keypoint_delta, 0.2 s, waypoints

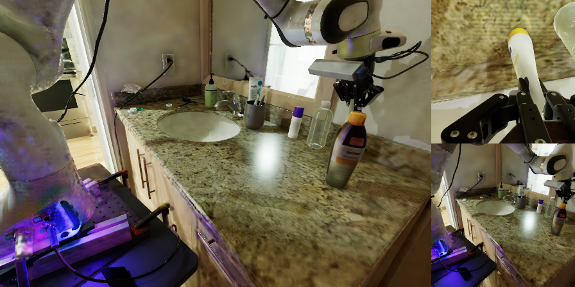R 411 176 576, 33 94 9, -31 2 95, 14. Camera 327, 1 45 90, 100 -2 0

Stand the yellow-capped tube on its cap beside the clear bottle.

R510508500494500518501499492
